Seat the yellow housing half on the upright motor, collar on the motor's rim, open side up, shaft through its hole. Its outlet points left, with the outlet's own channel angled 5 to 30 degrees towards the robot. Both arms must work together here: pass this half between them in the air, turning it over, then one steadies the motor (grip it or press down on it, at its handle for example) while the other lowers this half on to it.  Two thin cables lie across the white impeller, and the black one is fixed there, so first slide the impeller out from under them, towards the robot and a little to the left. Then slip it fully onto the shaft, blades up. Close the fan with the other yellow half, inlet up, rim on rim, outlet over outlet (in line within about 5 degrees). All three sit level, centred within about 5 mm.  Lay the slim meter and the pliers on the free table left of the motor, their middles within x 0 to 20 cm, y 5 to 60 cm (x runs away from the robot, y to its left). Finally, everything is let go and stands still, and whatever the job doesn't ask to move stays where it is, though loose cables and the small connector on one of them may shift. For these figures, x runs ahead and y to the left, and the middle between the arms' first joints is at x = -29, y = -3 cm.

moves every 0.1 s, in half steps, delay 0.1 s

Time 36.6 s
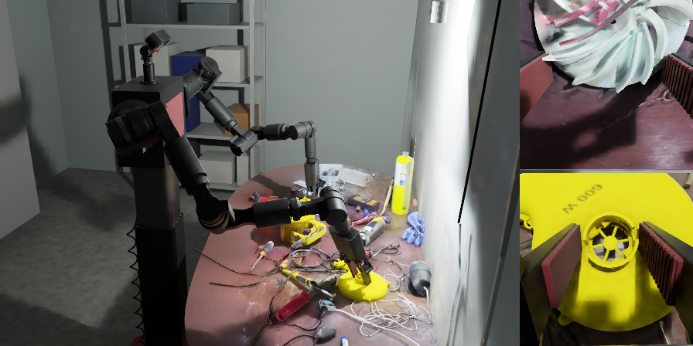C520 R583721603535589528560502420043e473649561 L557728747509600498473500404081e490659798

R500500502500500500495 L500500500500500500508
R500500500500500500495
R500500500500498500495
R500500500500500500495
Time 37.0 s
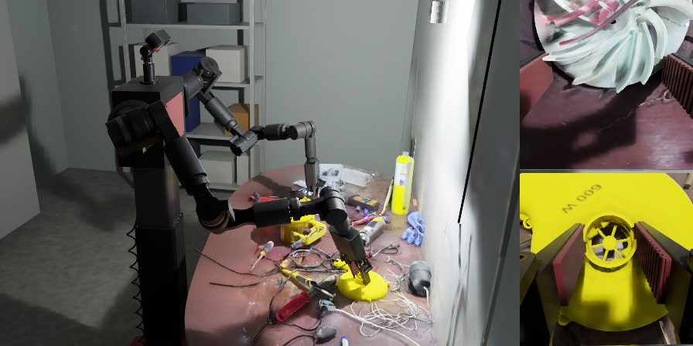C520 R583721603535589528560502420038e473649561 L557728747509600498473500404081e490659798

R500500500500500500495
R500500500500500500495
R500500500500500500508
hold
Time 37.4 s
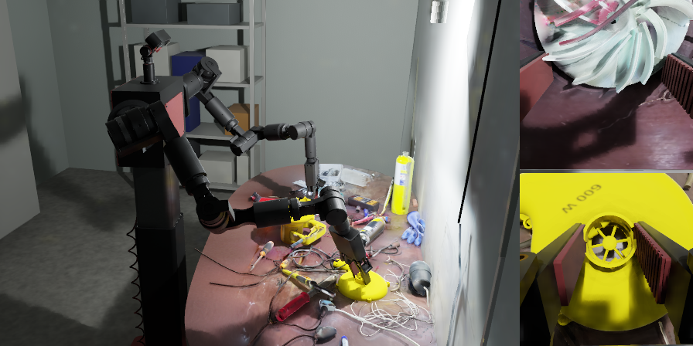C520 R583720603535589528561501421037e473649561 L557728747509600498473500404081e490659798

hold
hold
R498488502493500495490 L490498505500500500490
R496478504489500489490 L479498508
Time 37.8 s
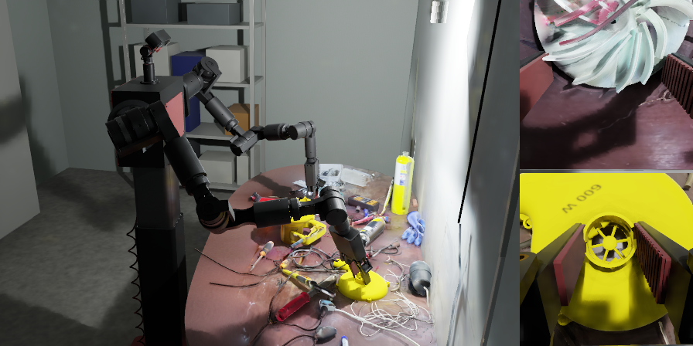C520 R583720603536589527561500420037e473649561 L557728747509600498473500404081e490660798

R496470504487498485490 L463500513
R496470500484500483490 L451500516
R505466493482500481490 L443500519
R513464487480498480490 L443502519
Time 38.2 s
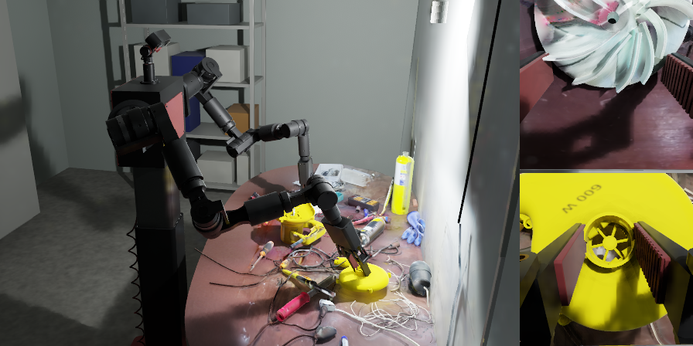C520 R583713604545587518559486421037e469651558 L549727750509600498473500404081e485663802

R526472474487498485490 L445490517
R535482465493498493490 L447478515e480512528
R541474462502500502490 L462448507e503498514
R541460464509502509490 L480422500
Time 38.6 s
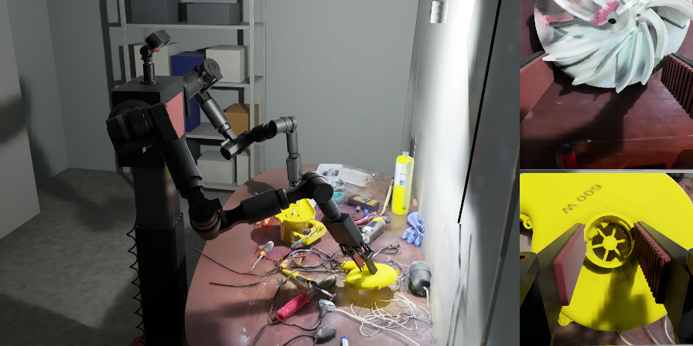C520 R588709598552585512559475423037e469649556 L538724753508600498473500404081e480667805

R530444475513502513490 L485398493
R517430488515500515490 L485382489
R498418504515502515490 L486388479
R483410518515504515490 L485398467500504498490
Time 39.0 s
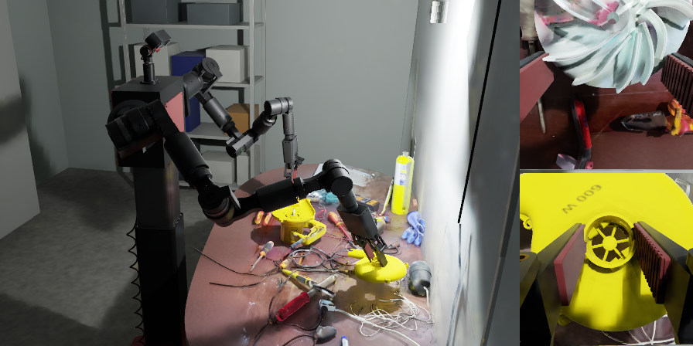C520 R592697594543588520560488421037e478641557 L534703753508600499473501404081e487662800

R463430535511510511490 L483422439500506498490e542458448
R446452545507518507490 L482444415498508500490e535456445
R427468559502524502490 L483472399500512500490
R409484566500528500490 L482490385500512500490
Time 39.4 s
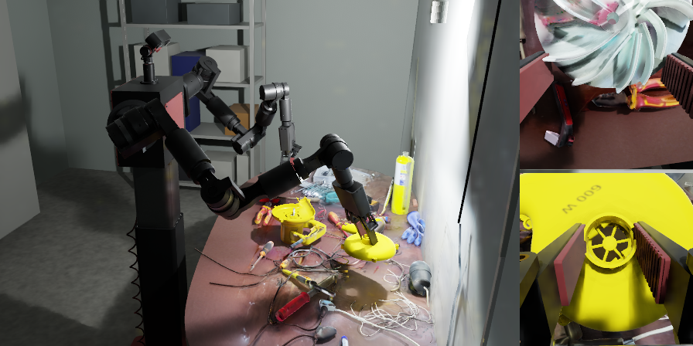C520 R584684602539589522551499414037e481637557 L530688739508600498470501405081e494654788

R406488571498528500490 L479496377500512500490
R406486571498528502490 L479498373500510500490e515452438
R423486561500522500490 L479498373500510500490e517444442
R440488547500516500490e499524536 L481498381500512498490
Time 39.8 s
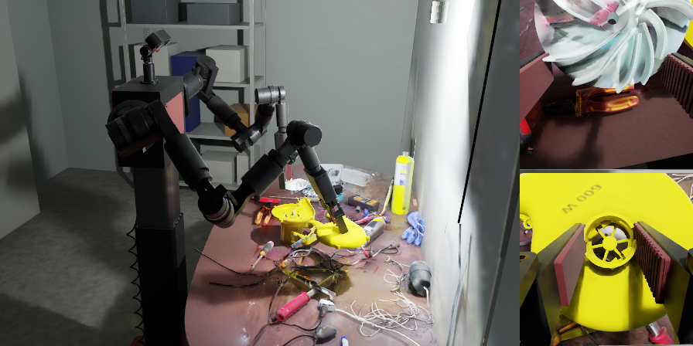C520 R564681615542590512529500404037e477644561 L526688713508600497463500407081e495646774

R470494525500508500490 L489502395500508498490
R493498511 L492508406e506446451
L497510426e511446465
L503508442
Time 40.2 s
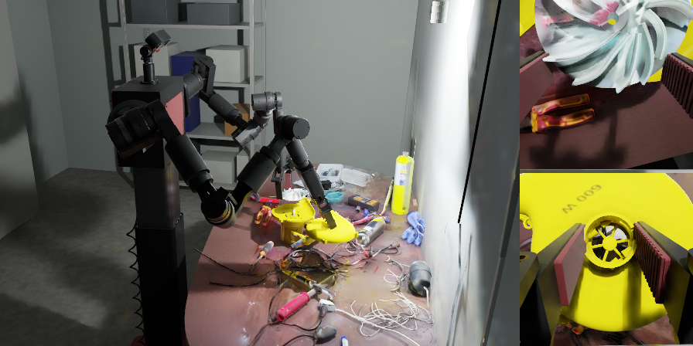C520 R558680620542590510523500403037e477647565 L523690690508600496458500409081e496636762

L501504468
L499500490
hold
hold
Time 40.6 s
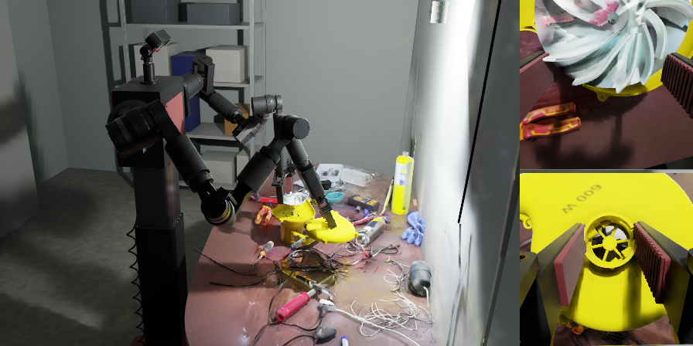C520 R558680620542590510523500403037e477647565 L524690686508600497459500409081e496632759

L497512494500502500490
L495524490
L495516494
L498506500e511492507
Le511490507
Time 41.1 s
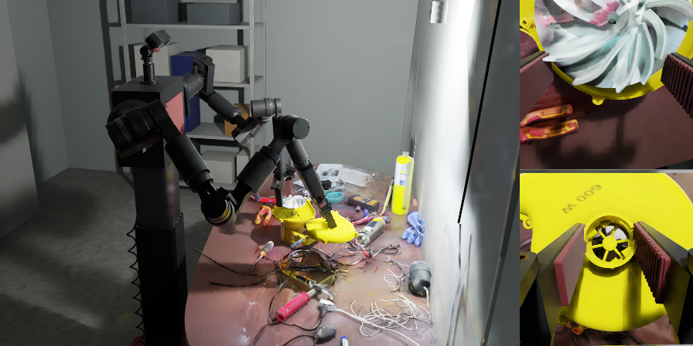C520 R558680620542590510523500403037e477647565 L523693685508600497458501409081e495633759

L504500502
hold
hold
hold
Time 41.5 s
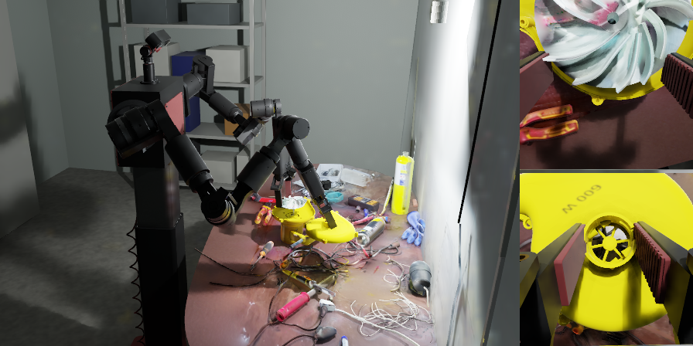C520 R558680620542590510523500403037e477647565 L523693685508600497457501410081e496632759

hold
L502504500
L502508500500500502490
L500510500
L500512500e517486515
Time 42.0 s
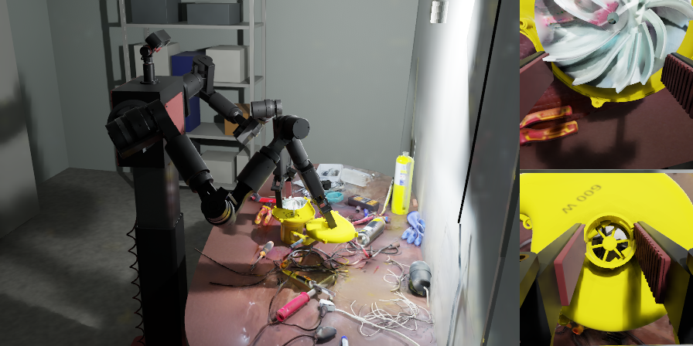C520 R558680620542590510523500403037e477647565 L523694685508600497458501409081e497632760

L500508500e517484515
L504502504
hold
hold
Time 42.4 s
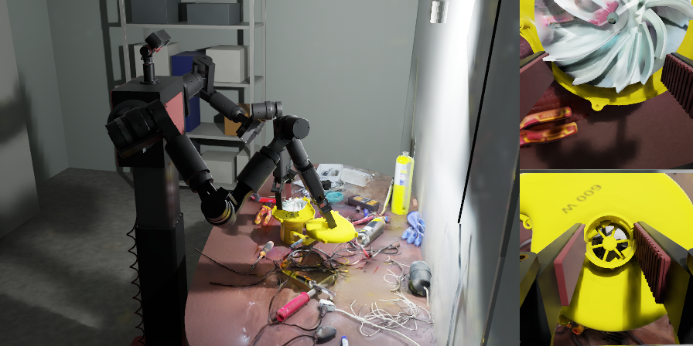C520 R558680620542590510523500403037e477647565 L523696685507600497457500410081e498630761

hold
L502516500
L502532500
L500522500500500502514
L500506502500500500506e507494505
L500500502500500500505e507492505
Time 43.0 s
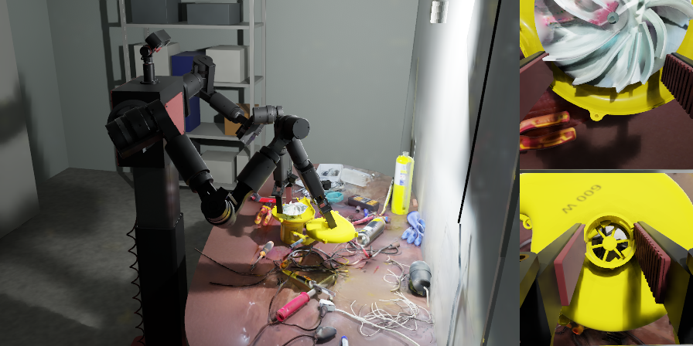C520 R558680620542590510523500403037e477647565 L524700685507600497458500409082e498631762

hold
hold
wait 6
L496476500
L492452503
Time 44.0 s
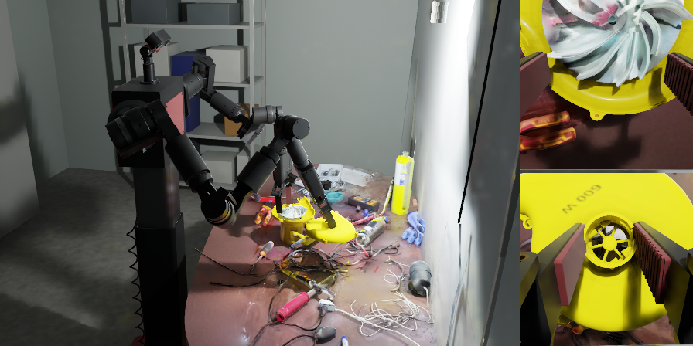C520 R558680620542590510523500403037e477647565 L523699685507600497457500410084e499630763

L493434511496508496500
L495424516492514495500e536478539
L508444525481526488500e541504579
L521466534474536482500
